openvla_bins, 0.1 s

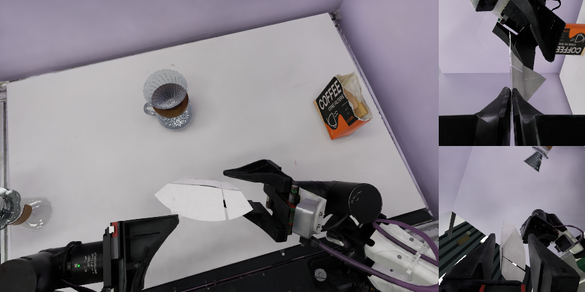R 18 76 482, -97 -3 -23, -9 97 22, 47. L -71 120 426, 99 -15 2, 3 32 95, 1. Camera 781, 0 -32 -95

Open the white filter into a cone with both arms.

127 128 128 128 128 128 138 128 128 128 128 128 128 0
